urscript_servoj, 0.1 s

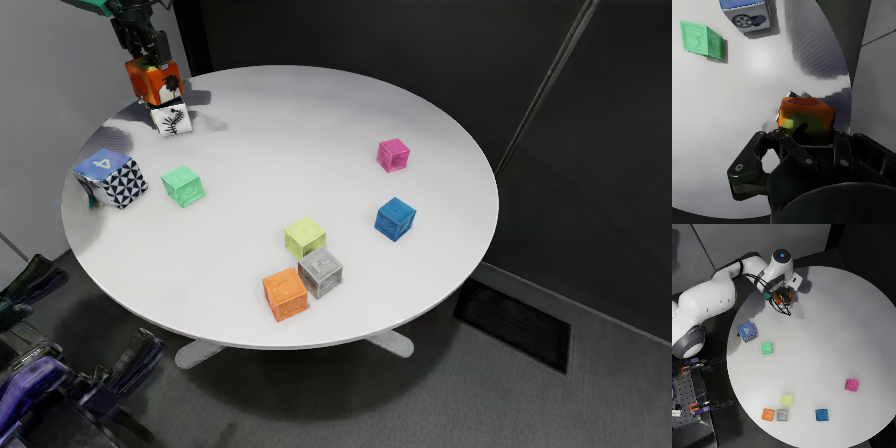R joints 21 58 2 -67 -3 124 26, 704 291 142, 0 -1 -100, 3 100 -1, 68. Camera 242 -422 497, 61 29 -74, 49 -87 7
servoj([0.3716, 1.0081, 0.0330, -1.1693, -0.0446, 2.1696, 0.4556])
rq_move(59)

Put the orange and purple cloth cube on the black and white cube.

servoj([0.3693, 1.0194, 0.0382, -1.1452, -0.0422, 2.1558, 0.4533])
rq_move(174)
